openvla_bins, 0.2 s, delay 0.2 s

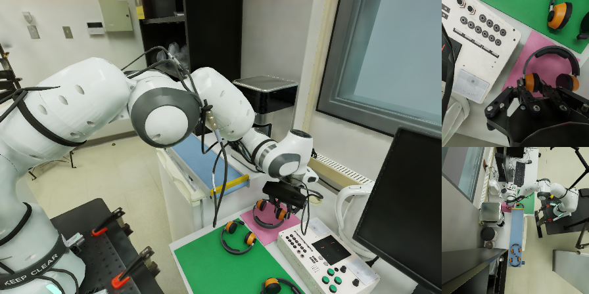R 235 256 828, -2 87 49, -83 -29 48, 35. Camera 697, -1 -87 -50

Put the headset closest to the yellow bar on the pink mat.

128 131 130 128 127 129 0
